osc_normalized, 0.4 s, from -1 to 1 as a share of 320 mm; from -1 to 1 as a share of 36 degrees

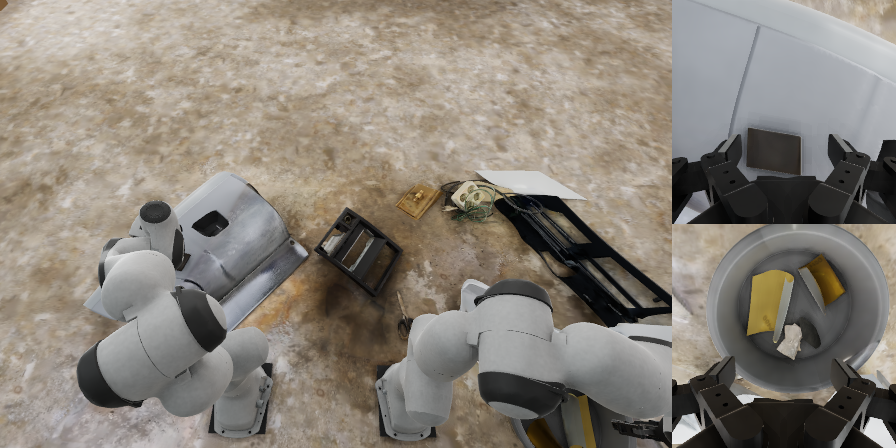R -114 -758 287, 19 1 -98, -1 100 0, 85. L 360 512 220, 15 27 -95, 98 -17 11, 77. Camera -167 -16 1246, 54 -1 -84, 2 -100 2

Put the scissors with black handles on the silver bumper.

[0.000, 0.000, 0.000, 0.000, 0.000, 0.000, -1.00, 0.131, -0.163, 0.187, -0.016, 0.014, -0.148, -0.33]
